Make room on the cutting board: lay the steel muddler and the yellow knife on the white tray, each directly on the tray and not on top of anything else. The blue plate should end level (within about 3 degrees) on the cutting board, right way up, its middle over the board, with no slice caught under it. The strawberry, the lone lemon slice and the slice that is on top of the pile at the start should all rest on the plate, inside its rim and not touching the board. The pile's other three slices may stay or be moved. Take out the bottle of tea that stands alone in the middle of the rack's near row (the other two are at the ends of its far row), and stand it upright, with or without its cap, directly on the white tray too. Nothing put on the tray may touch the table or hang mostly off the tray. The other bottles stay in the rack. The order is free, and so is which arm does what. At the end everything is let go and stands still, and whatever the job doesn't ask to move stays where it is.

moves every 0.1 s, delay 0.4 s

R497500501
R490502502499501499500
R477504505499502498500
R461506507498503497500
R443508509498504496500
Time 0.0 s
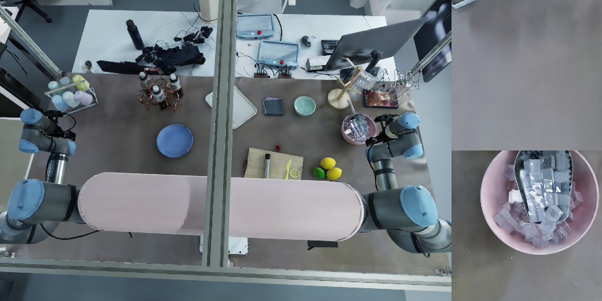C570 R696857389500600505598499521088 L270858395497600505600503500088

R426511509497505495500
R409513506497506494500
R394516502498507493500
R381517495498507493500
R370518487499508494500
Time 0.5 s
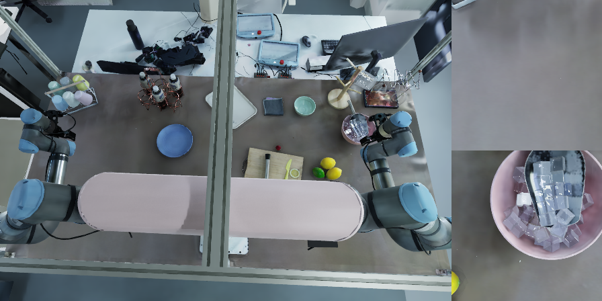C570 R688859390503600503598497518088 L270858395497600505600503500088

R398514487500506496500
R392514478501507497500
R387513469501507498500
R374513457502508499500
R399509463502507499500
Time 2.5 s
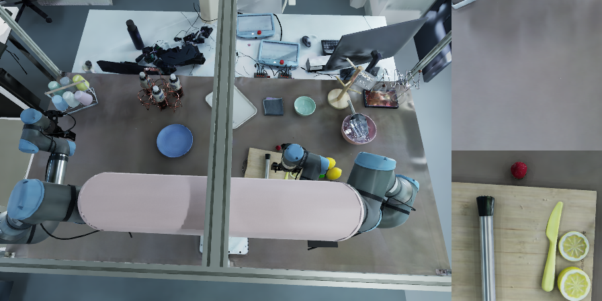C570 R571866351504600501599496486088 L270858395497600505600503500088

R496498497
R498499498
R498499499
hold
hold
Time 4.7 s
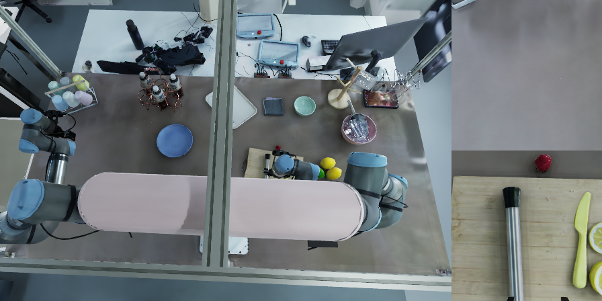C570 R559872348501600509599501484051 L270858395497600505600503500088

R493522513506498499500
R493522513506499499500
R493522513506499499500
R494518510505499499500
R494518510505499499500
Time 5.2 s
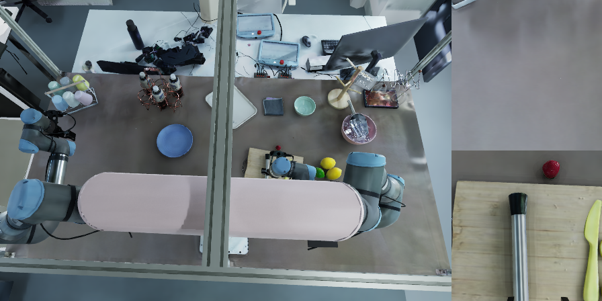C570 R557877351502599515599501486051 L270858395497600505600503500088

R494518510505499499500
R494519511505498499500
R494520512506498499500
R493521512506498499500
R495518510505499499500
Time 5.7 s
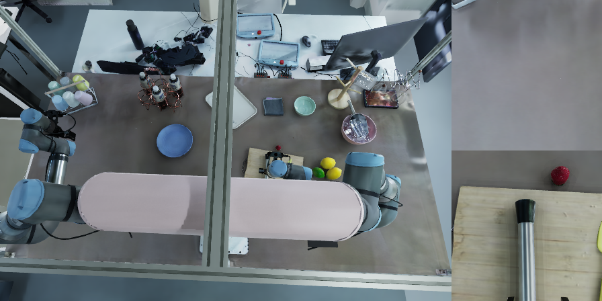C570 R554883355502598521599500487051 L270858395497600505600503500088

R497519507503499499500
R498519505
R500520503
R500520501
R501519501
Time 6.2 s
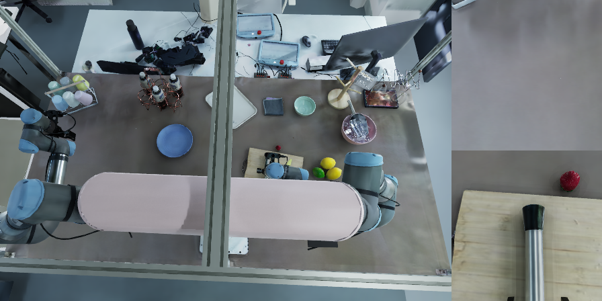C570 R552888358503596526599500489051 L270858395497600505600503500088

R501517500
R501514500
R501512500
R501510500
R501508500
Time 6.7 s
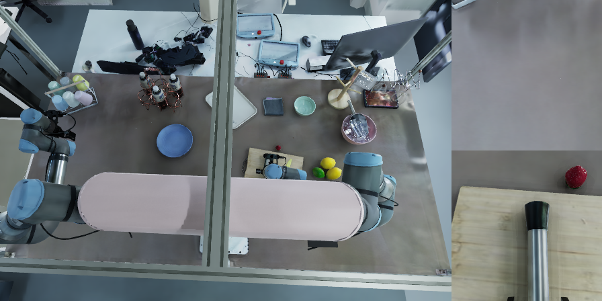C570 R552894359503596527599500489051 L270858395497600505600503500088

R501505500
R501504500500500500460
R501503500500500500460
R501502500500500500460
R502502500
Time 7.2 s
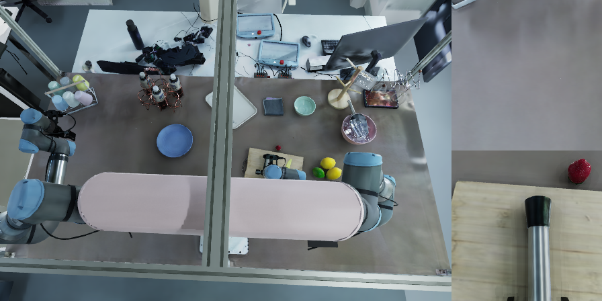C570 R552897359503596527599500489051 L270858395497600505600503500088

R502501500500500500463
R502501500500500500476
R502501500500500499476
R502501500500500499476
hold
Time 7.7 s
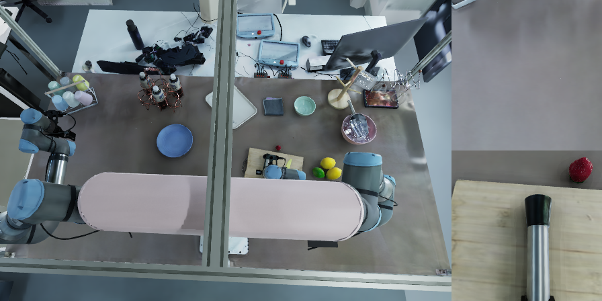C570 R552897359503596527599500489024 L270858395497600505600503500088

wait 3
R501494500
R501488499
R501483499
R499477500
R499479500
R499484501
R500490501
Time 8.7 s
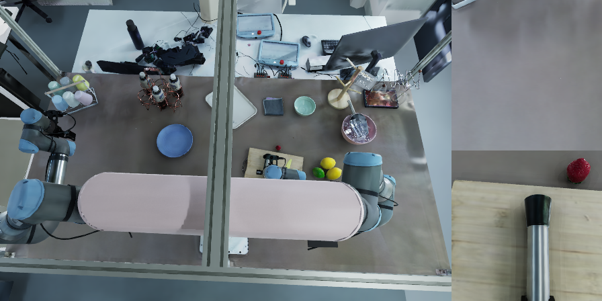C570 R552897359503596527599500489024 L270858395497600505600503500088

R500494501
R500496501
R499497501
R499497501
R499498500
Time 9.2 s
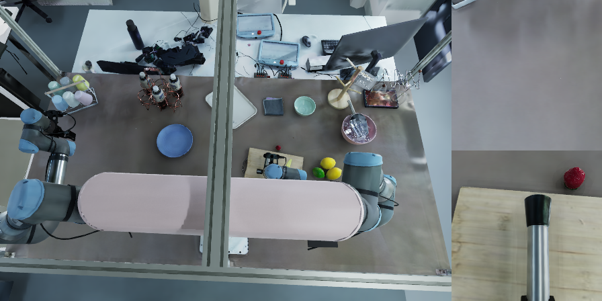C570 R552892359503596527599499489024 L270858395497600505600503500088

hold
hold
hold
hold
hold
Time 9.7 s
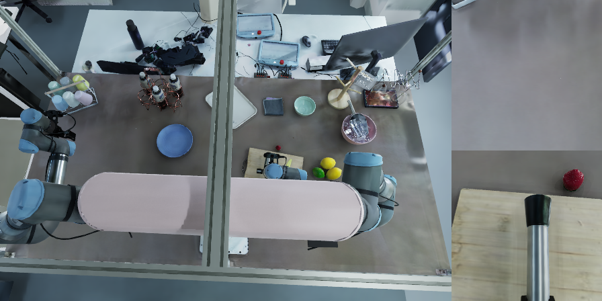C570 R552891359503596527599500489024 L270858395497600505600503500088

hold
R496502505500499500490
R485503520499495500490
R468504543499489500490
R451501571499483500490
R435493595499477500490
R427482613500473500490
R442481592500478500490
R444473594501478500490
R451468587501480500490
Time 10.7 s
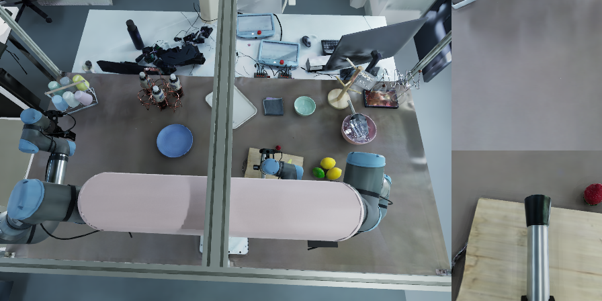C570 R546892368501596527600500497024 L270858395497600505600503500088

R460470573501484500490
R472477553501488500490
R483485533501493500490
R491492518500496500490
R496496510
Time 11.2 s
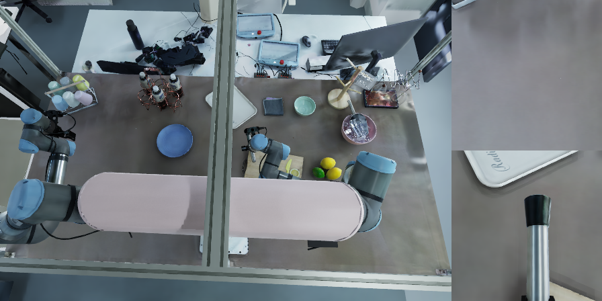C570 R529886397495596526598500521024 L270858395497600505600503500088

R498498505
R500499503
hold
hold
hold
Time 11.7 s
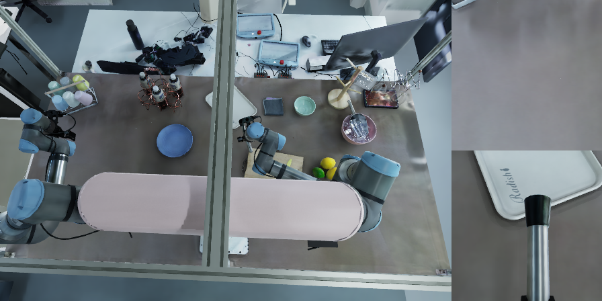C570 R523881407493596526596500528024 L270858395497600505600503500088

hold
R498502502
R492506510500498500490
R483512521500496500490
R472518535500492500490
R463523548500489500490
R455526560500487500490
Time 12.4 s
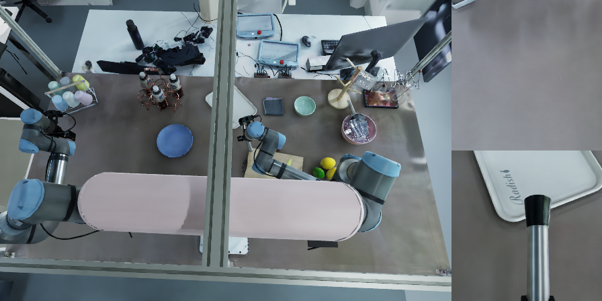C570 R523881408493596526596500529024 L270858395497600505600503500088

R450526568500485500490
R448523574500483500490
R449518577500482500490
R452512576500482500490
R456506572500482500490
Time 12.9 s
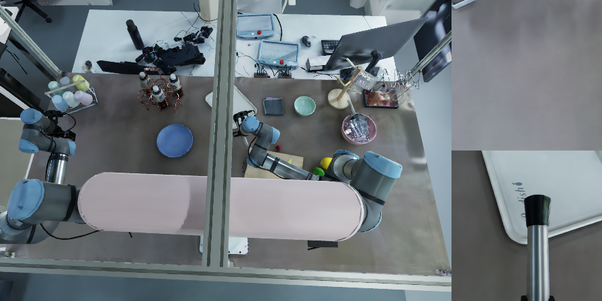C570 R515887420490596525593500537024 L270858395497600505600503500088

R462501565500483501490
R468497556500485501490
R475495546500488501490
R482494533501491500490
R489495521501494500490
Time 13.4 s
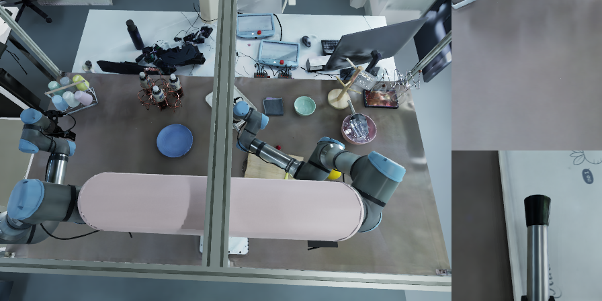C570 R501893443486596523585500553024 L270858395497600505600503500088

R494497512501496500490
R497498506
R498499503
R498499501
hold
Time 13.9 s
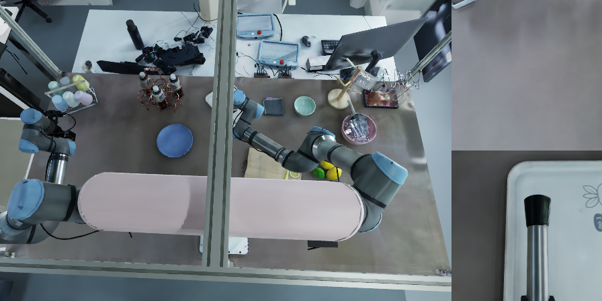C570 R495892455483596521578500562024 L270858395497600505600503500088

hold
hold
hold
hold
hold
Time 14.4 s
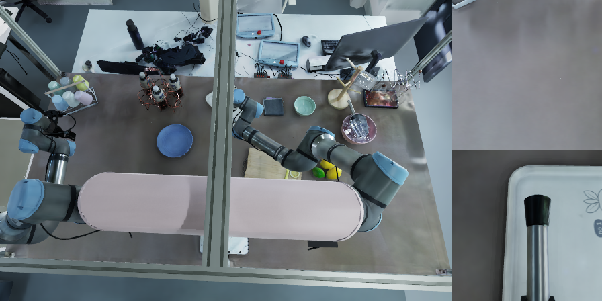C570 R494891457483596521577500564024 L270858395497600505600503500088

R500506502499501500490
R500511505
R500517507500502500490
R499520508
R499517507
R499517504
R499517501
R499515499
R499514499
R499510498499500500514
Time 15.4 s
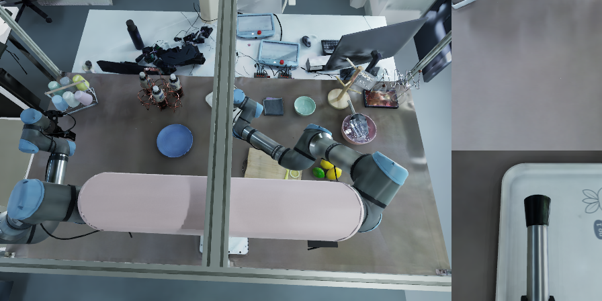C570 R494895459483596522578500563024 L270858395497600505600503500088

R499507498499500500514
R499504498499500500514
R499503498500500500514
R499502498500500500510
R499502498
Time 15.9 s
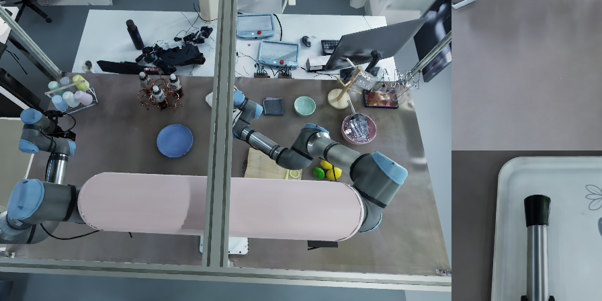C570 R494899460483596522578500563024 L270858395497600505600503500088

R499502498
R500501499
hold
hold
hold
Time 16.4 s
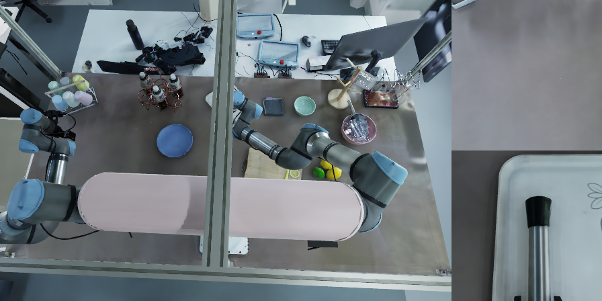C570 R494900459483596521578500563037 L270858395497600505600503500088

hold
R501494501
R501488501
R501482501
R501478501
R502480502
R502480502500500500512
R501479502500500500512
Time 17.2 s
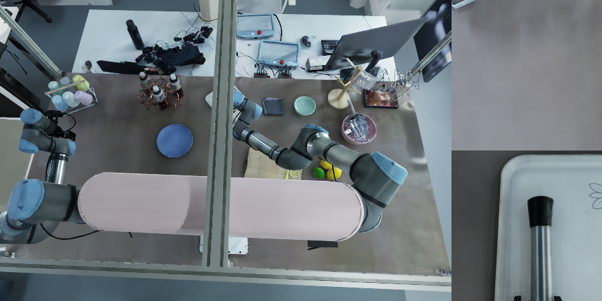C570 R494899459483596522578500563037 L270858395497600505600503500088

R501480502500500500512
R501484502500500500512
R501489502
R502493502
R502496502
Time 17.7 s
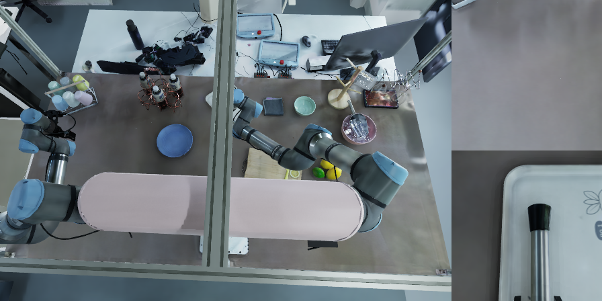C570 R494894459483596521578500563043 L270858395497600505600503500088

R502497502
R501498502
R501498502
hold
hold
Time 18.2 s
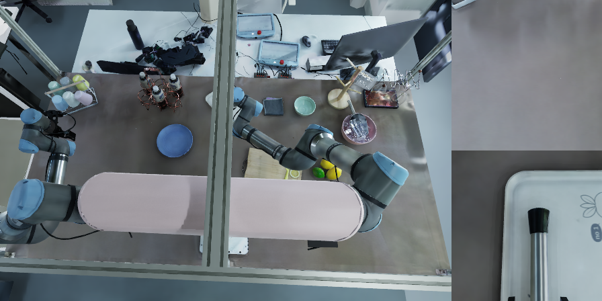C570 R494891459483596521578500563050 L270858395497600505600503500088

hold
hold
hold
R501501497
R505502492499503500500
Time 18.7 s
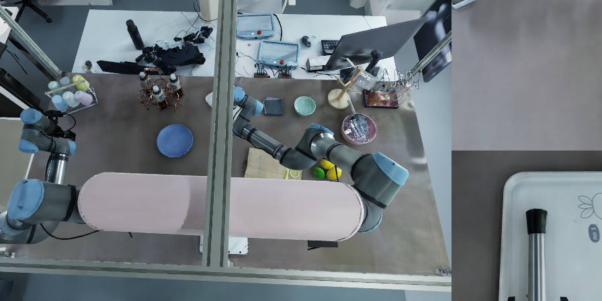C570 R494890459483596521578500563050 L270858395497600505600503500088

R513502483498505500500
R522503472497509500500
R532503459496511499500
R541500448495514499500
R549496438495515499500
R555491431495516499500
R558486427495516499500
R558482427495516498500
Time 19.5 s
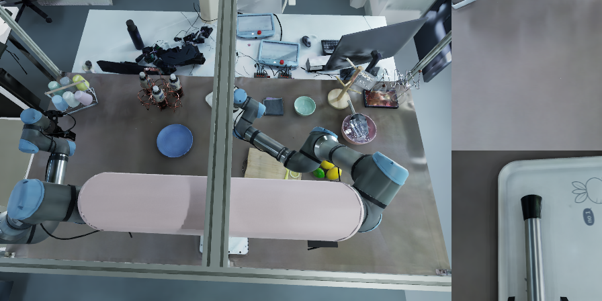C570 R499890454484597520582501557050 L270858395497600505600503500088

R555479431496515498500
R548480440497513498500
R537484454498509499500
R524489469498506499500
R514494481499503500500
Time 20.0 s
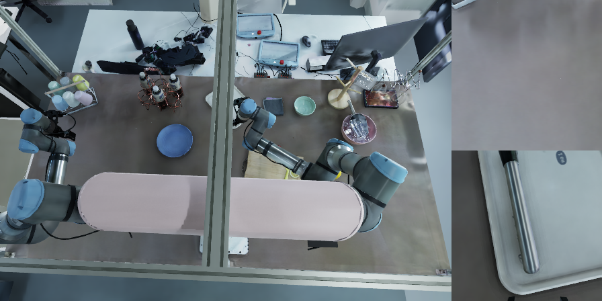C570 R514887434488598518590503543050 L270858395497600505600503500088

R507497489
R503499493
R501500496
R500501497
R500501497
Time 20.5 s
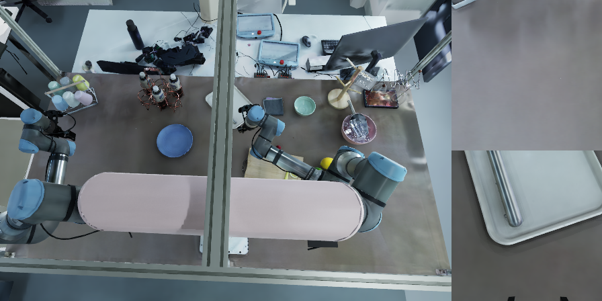C570 R524882421491598516594503535050 L270858395497600505600503500088

R500501498
hold
hold
hold
hold
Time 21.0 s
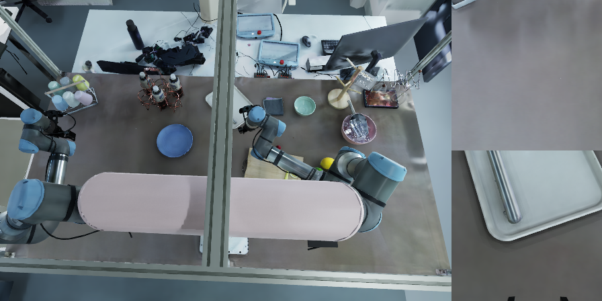C570 R524882420491598516594503534050 L270858395497600505600503500088

hold
R504503496500501500500
R515510482498505500500
R533519460496510500500
R553526435495515500500
R574530411493521499500
R563523425494517499500
R574519411493521499500
R583511400492523499500
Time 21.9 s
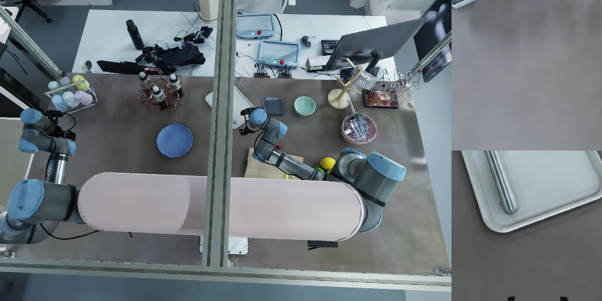C570 R528885416491599515595504531050 L270858395497600505600503500088

R568506419494519499500
R576497409493522498500
R579487405493523498500
R582478401493525497500
R565479422495520497500
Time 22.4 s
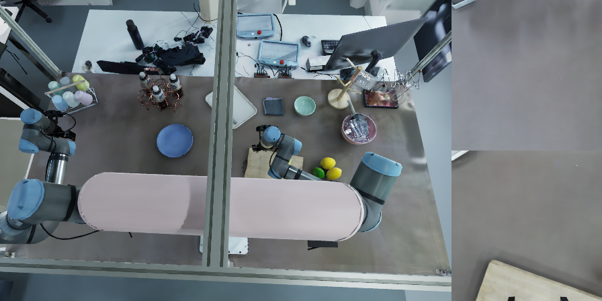C570 R548892389494599509599505510050 L270858395497600505600503500088

R559474429495519497500
R549473441496516497500
R539477454497513498500
R527483468498509498500
R516489481499505499500
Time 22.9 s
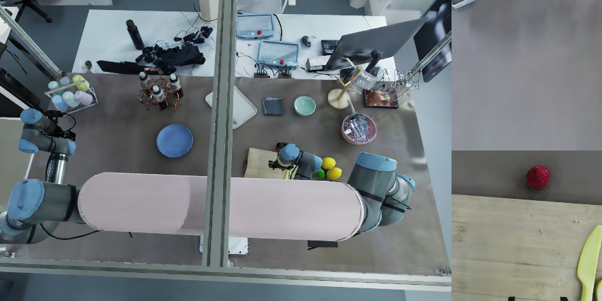C570 R569889361498600503599503487050 L270858395497600505600503500088

R508494491
R504497496
R502498498
hold
hold
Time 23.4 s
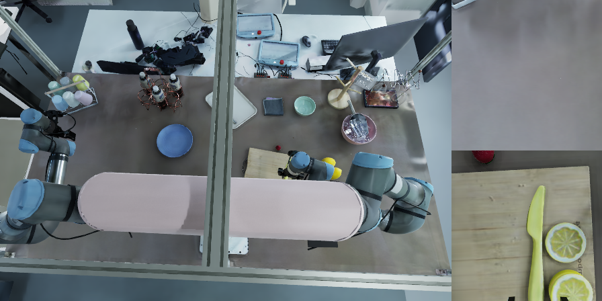C570 R579883348500600500597500475050 L270858395497600505600503500088

hold
hold
hold
R500505504502500500476
R500510508504500499476
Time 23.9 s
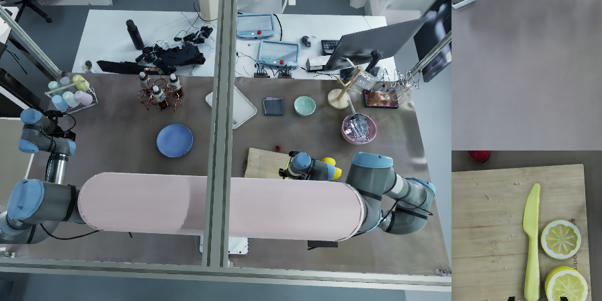C570 R580882347500600500597500474050 L270858395497600505600503500088

R501515511506501499476
R502519513507501498490
R502521514507501498491
R502521514507501498500
R502522514508501498500
R502522515508500498500
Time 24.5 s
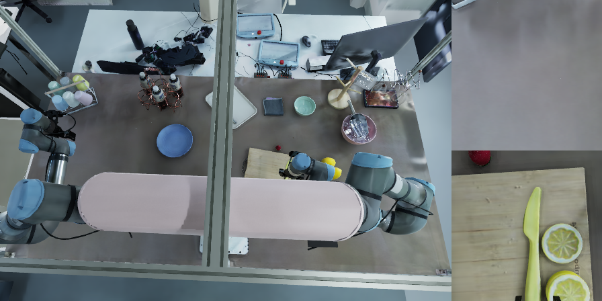C570 R580884348501600503597500474031 L270858395497600505600503500088

R502518512506500499500
R501518508504500499500
R501519505
R500520503
R500517501
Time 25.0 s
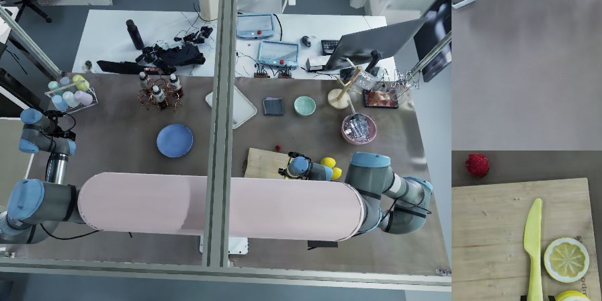C570 R581890352503599511596500473026 L270858395497600505600503500088

R500514501
R500511500
R500510500
R500509500
R500507500
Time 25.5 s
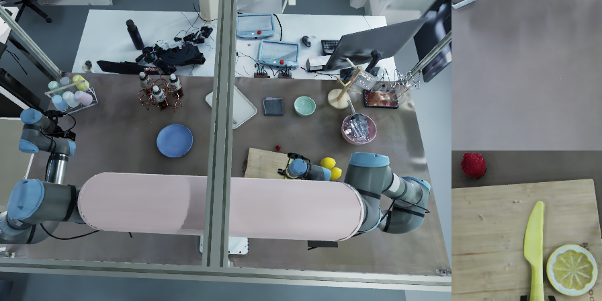C570 R582895354504599513596500473026 L270858395497600505600503500088

R500505500
R500503500
R500502500
R500502500500500500474
R499501500500500500474
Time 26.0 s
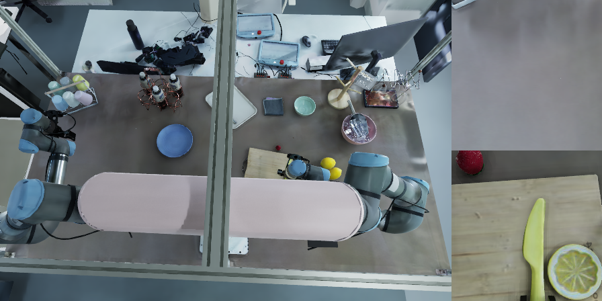C570 R582898354504599513596500473026 L270858395497600505600503500088

R500500500500500500474
R500500500
R500500500500500500482
R500500500500500500482
R500500500500500500482
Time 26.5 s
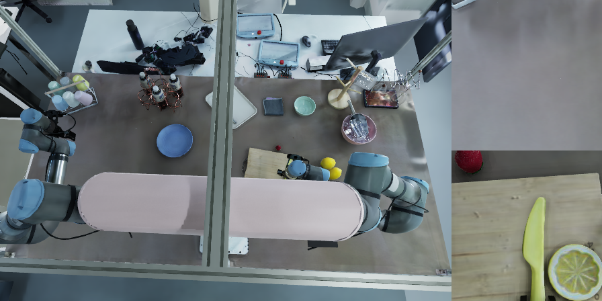C570 R582898354504599513596500473022 L270858395497600505600503500088

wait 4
R500494500
R500488500
R500482500
R501477501
R501475501
R501474501
R501479500
R501485500
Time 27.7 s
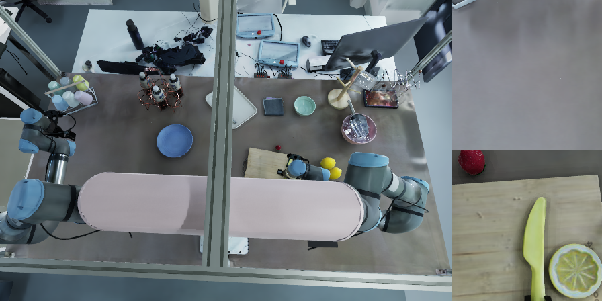C570 R581896354504599513596500473018 L270858395497600505600503500088

R501491500
R501495500
R501497500
hold
hold
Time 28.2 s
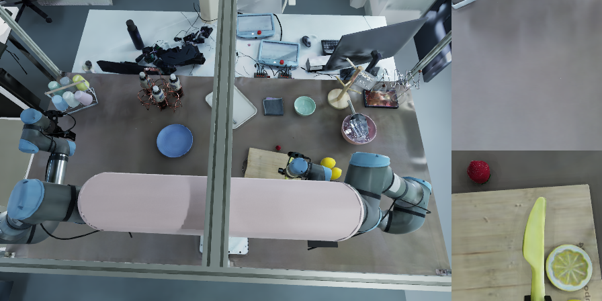C570 R581890354504599513596500473018 L270858395497600505600503500088

hold
hold
hold
R496502505500499500490
R485504519500495500490
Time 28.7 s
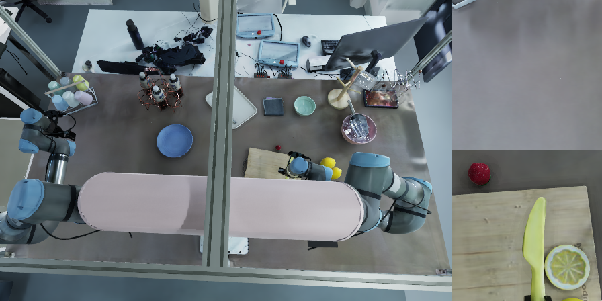C570 R581889354504599513596500473018 L270858395497600505600503500088

R468506539500489500490
R449504564499482499490
R431496588499476499490
R418483608499472500490
R433482589500477500490
R431469595500476500490
R433459594501477500490
R436454590501478501490
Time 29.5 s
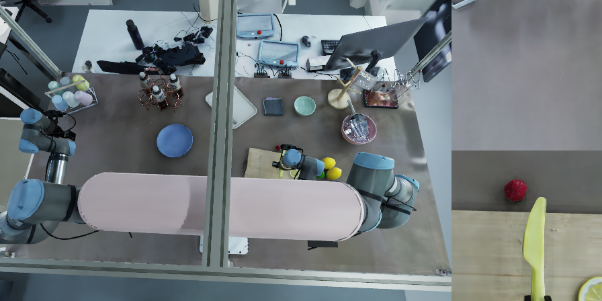C570 R571890368502599513599499486018 L270858395497600505600503500088

R447457575501482501490
R464468552500488501490
R478479532500492500490
R489489517500496500490
R494494509
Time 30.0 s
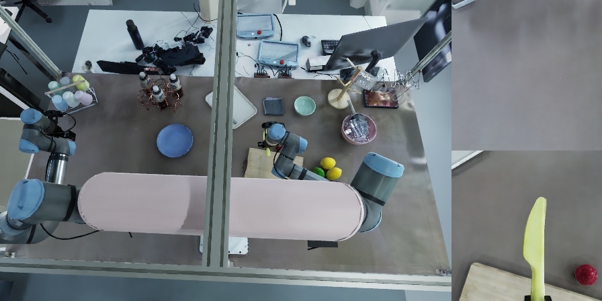C570 R552881397499599513599500511018 L270858395497600505600503500088

R497498504
R498499502
hold
hold
hold
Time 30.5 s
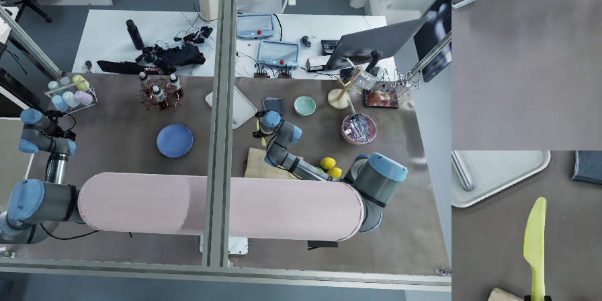C570 R545875407497599513598500520018 L270858395497600505600503500088

hold
R499502502
R494506508500498500490
R486511518500496500490
R477517530500493500490
R468523542500491500490
R460527553500488500490
R454530562500486500490
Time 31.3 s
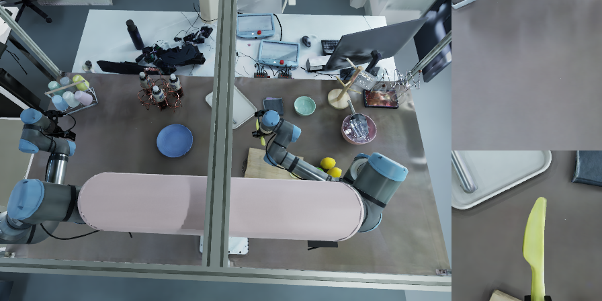C570 R544875408497599513598500520018 L270858395497600505600503500088

R449530568500484500490
R447528572500483500490
R446524573500482500490
R447520572500482500490
R449515568500482500490
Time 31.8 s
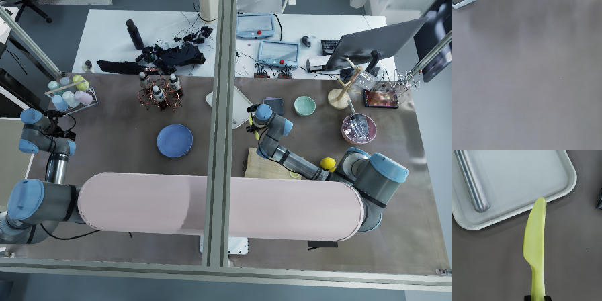C570 R535882422496599513595500530018 L270858395497600505600503500088

R453510563500483501490
R458505557500483501490
R463501550500485501490
R469498542500487501490
R476496533501489500490
